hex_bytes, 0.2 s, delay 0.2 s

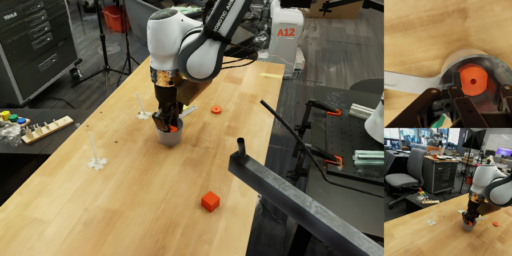R -67 596 744, 0 100 -1, -50 -1 -87, 36. Camera 639, 0 62 78, 100 0 0

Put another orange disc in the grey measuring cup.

800800800800800800FFF
